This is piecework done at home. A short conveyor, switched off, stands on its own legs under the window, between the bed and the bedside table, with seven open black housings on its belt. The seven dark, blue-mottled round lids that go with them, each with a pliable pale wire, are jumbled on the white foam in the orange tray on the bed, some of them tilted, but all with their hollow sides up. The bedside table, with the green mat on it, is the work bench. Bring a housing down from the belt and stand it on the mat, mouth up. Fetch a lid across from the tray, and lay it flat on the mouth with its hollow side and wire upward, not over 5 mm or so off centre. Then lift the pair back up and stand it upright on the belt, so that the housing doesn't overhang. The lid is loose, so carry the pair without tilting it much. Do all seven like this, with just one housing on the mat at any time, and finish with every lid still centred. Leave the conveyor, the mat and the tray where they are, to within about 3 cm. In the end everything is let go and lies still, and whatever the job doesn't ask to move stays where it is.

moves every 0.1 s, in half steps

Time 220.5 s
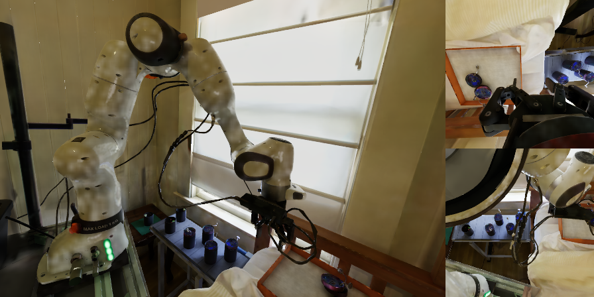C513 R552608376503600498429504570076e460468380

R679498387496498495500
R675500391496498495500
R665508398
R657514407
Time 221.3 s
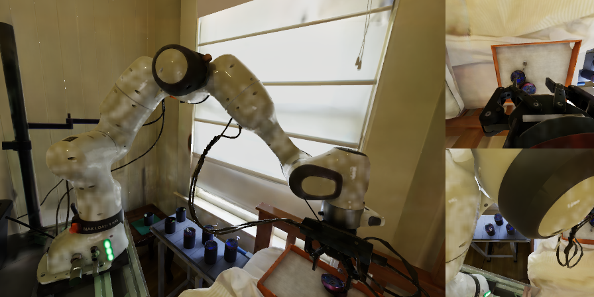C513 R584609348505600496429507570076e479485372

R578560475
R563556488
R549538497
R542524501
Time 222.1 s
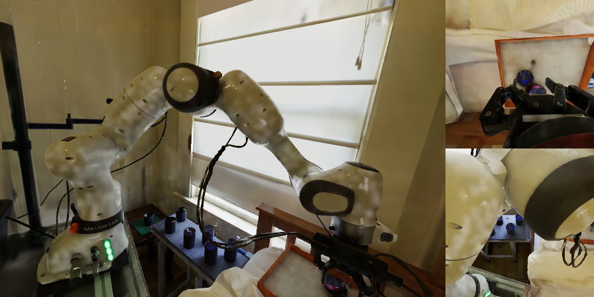C513 R590616346504600496429506570076e485494370

R527508500
R525504499
R516500499
R511496501
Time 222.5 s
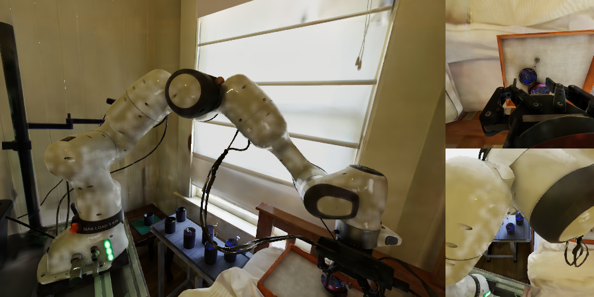C513 R593617345505600496428506569076e487496370

R504496501
R499496503
R496498501
R496498501
R496498501
R496498501
R496498501
R496498501
R496498501
R496498499
R496498501
R496498501
R496498499
R496498499
R496498501
R498516501501494504500
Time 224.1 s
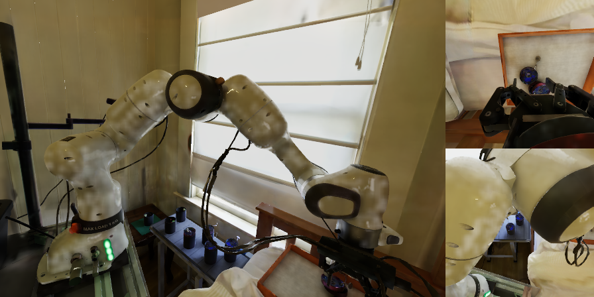C513 R594617346505600496428506569076e487497369

R503534501504488507500
R509550501505486511500
R518564498507486510500
R525564494504490505500
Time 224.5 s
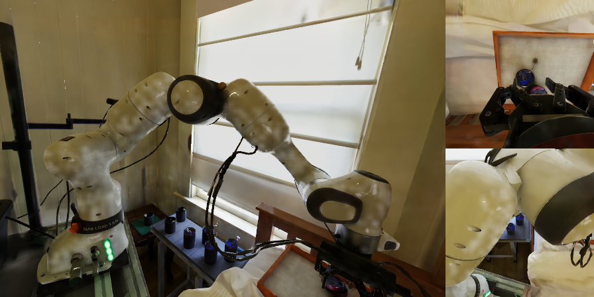C513 R591622347500600499424500565076e488500369

R529560493503494501500
R527548494
R526536496
R526526496
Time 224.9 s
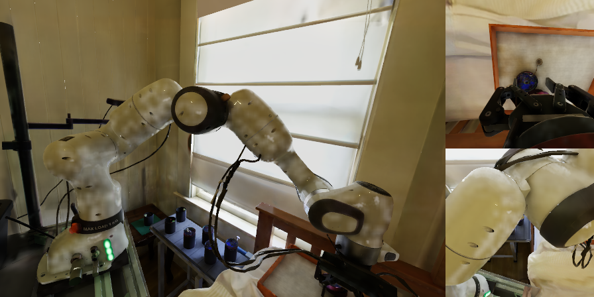C513 R592628347498600500423499563076e491505368

R523522495
R523518495
R521514493
R521514493
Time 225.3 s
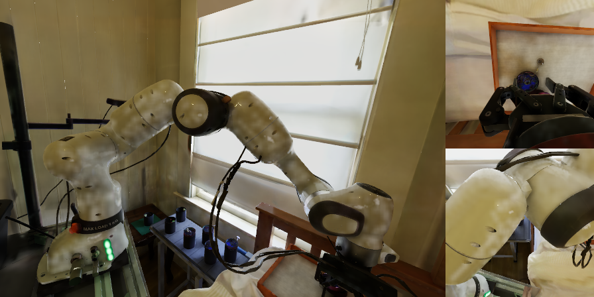C513 R592629347498600500423499563076e491506368

R521512493
R520512496
R518512497
R511510496499498498460
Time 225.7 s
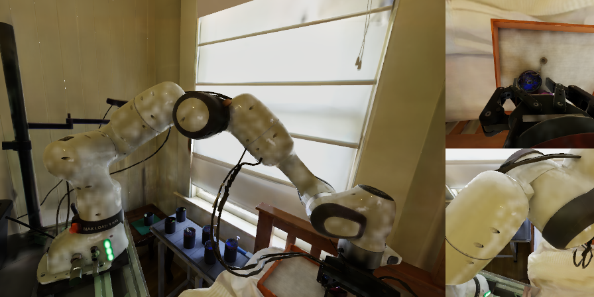C513 R594630346499600500422500563074e492507367

R508506498500500500460
R504502501500500500460
R503498501500500500460
R498498501500500500460
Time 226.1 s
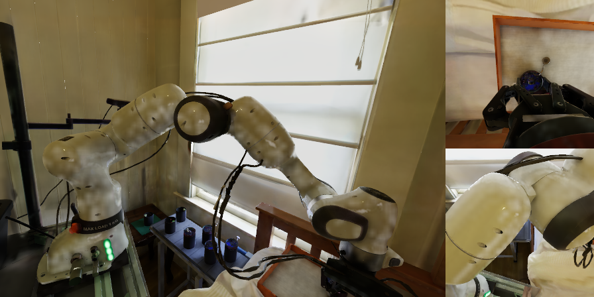C513 R595631346500600500422500563060e492509367

R496498501500500500460
R496498501500500500460
R496498501
R496498501
R496498501
R496498501
R496498501
R496498501
R496498501
R496498501
R496498501
R496498501
R496498501
R496498501
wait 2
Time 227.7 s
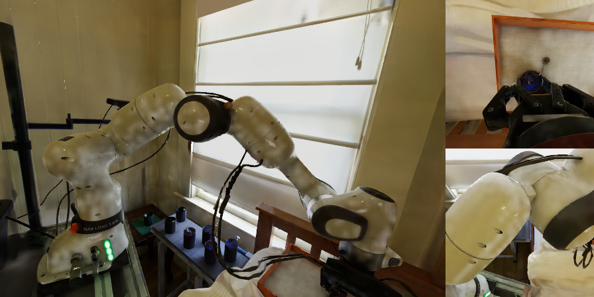C513 R595631346500600500422500563060e492509367

hold
hold
hold
R503498497
R504500499
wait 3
R501482497
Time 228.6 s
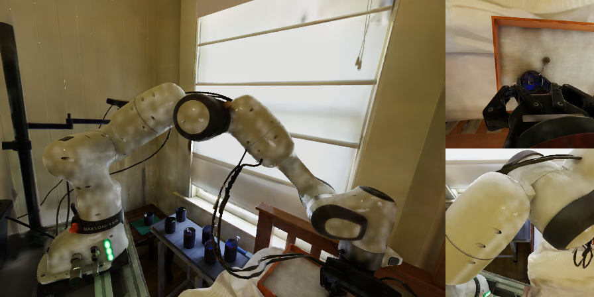C513 R595630346500600500422500563060e492508367

R501466497
R500434500
R494408500
R466390519
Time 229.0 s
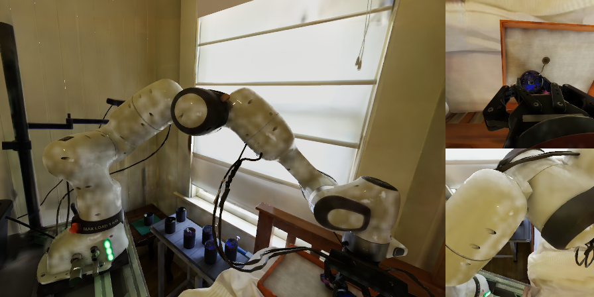C513 R597622346503600500422502563060e490503367

R437380539
R394414575500500506490
R358452603499500509490
R336486618498502507490
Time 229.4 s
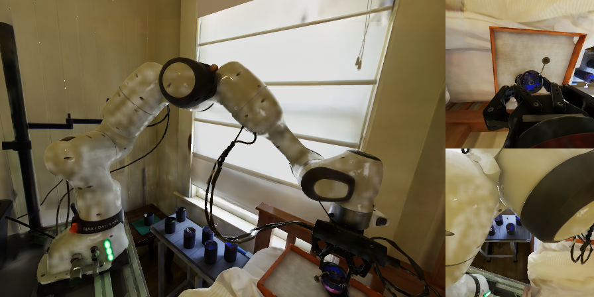C513 R586610357501600502422500562060e481488371

R329508623495502504490
R328514619494502502490
R328510615494504502490
R334506611
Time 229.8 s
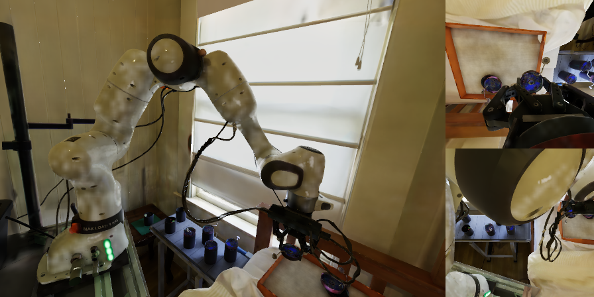C513 R563613377499600501421499562060e470476378

R339502609
R344504610
R348504610
R350506610
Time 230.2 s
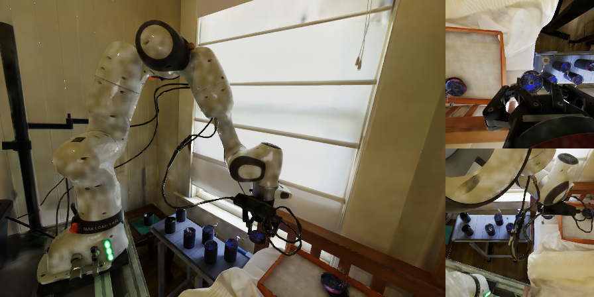C513 R540616395498600501421498562060e460468383

R354508611
R358510609
R361510611
R365512611
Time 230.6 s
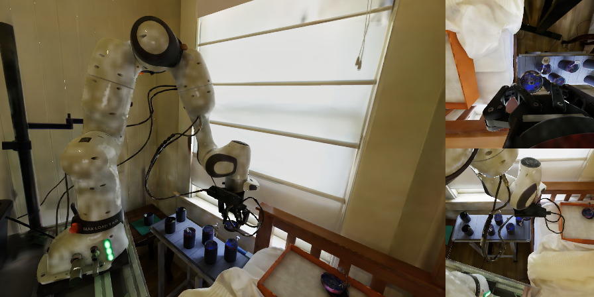C513 R517619413498600500421499562060e452464388

R368514613
R368516615
R371518616
R371520618
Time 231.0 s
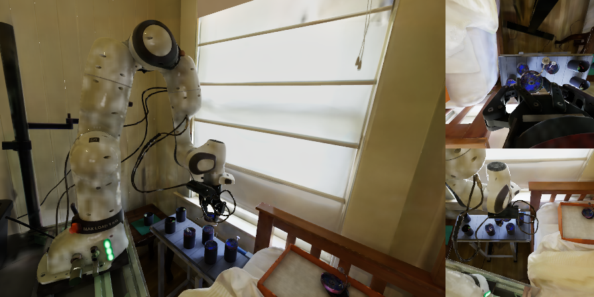C513 R495623431499600500421499562060e446463394

R374522619
R374526621
R375532623
R374538626
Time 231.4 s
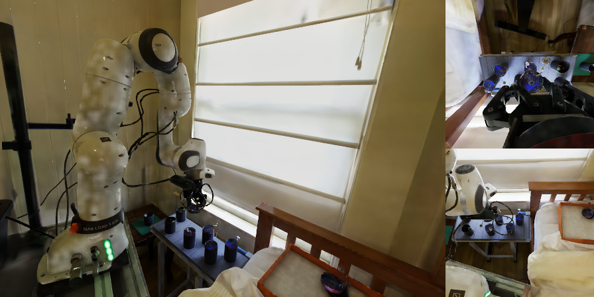C513 R473625449499600500421499562060e441463402

R374542627
R376544631
R379546636
R382548640
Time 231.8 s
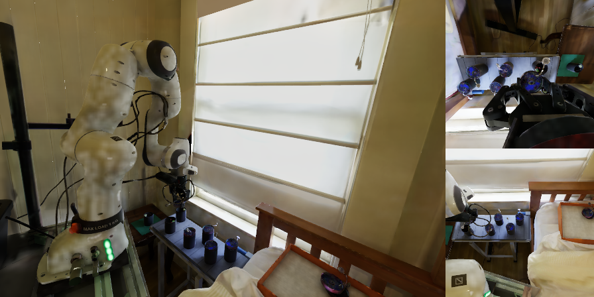C513 R451629466499600500421499562060e435467413

R380550640
R379552641
R377554641
R376556639495504497490
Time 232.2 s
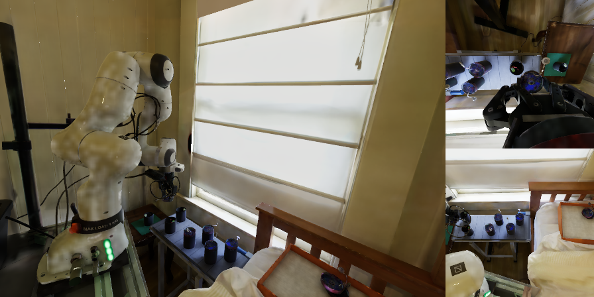C513 R431634484499600502421498561060e428473424

R374556640495504497490
R372556641493506498490
R372558641493506498490
R374570640493506498490
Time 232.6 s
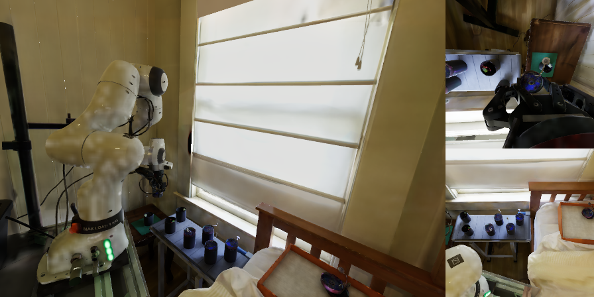C513 R410638502499600502421498561060e418481435

R375584638493506498490
R388614625493506498490
R400640615493506498490
R428660592495506497490
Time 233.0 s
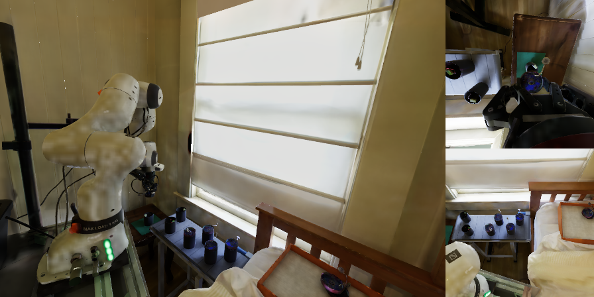C513 R392650517498600502420498561060e410496445

R449672572495506497490
R472662553494506495490
R488646543496506495490
R497618537498506494490
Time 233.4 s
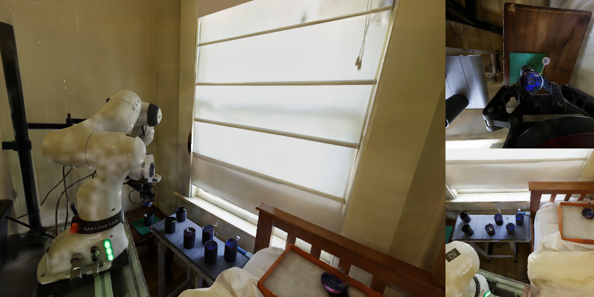C513 R386670522498600500421498561060e406514453

R502598533499506496490
R503578529501506496490
R504568526501506496490
R505558522501504496490
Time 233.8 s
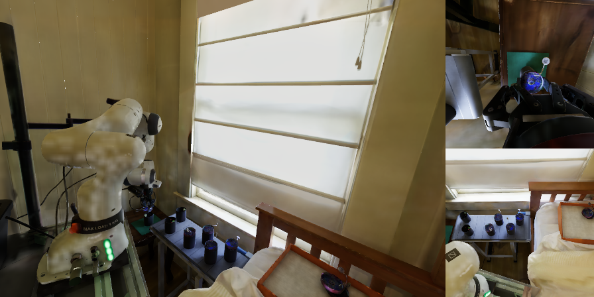C513 R386680523498600500421499561060e406524455

R507552521501504496490
R506546519501504496490
R505540517501504496490
R505536517501504496490
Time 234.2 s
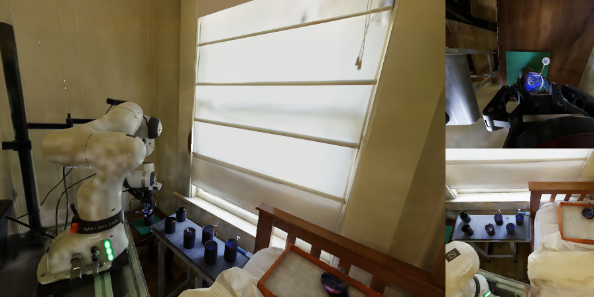C513 R386684524498600500421499562060e406528455

R507534515501504496490
R507528515500504494490
R506524513500504494490
R506522513500504494490
